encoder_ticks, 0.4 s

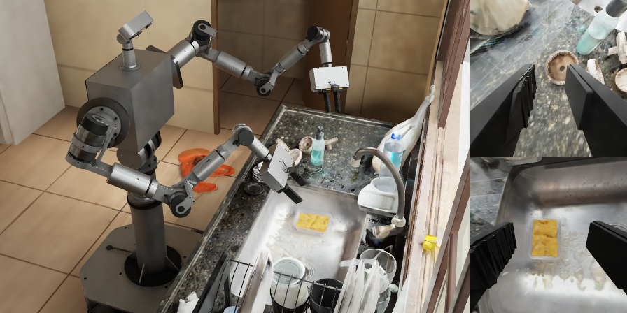R joints 157 -99 -96 -69 -1 88 37, 571 -46 58, 66 14 -73, 5 -99 -14, 72. L joints 25 73 -116 -70 -40 113 35, 584 399 138, 33 -55 -77, -80 -59 8, 30. Camera 866 -1471 1181, -29 77 -56, 94 35 0
3837,916,960,1266,2032,3047,2472,72,2329,2875,728,1250,1596,3331,2443,30

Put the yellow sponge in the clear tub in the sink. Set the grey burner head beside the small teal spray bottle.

done
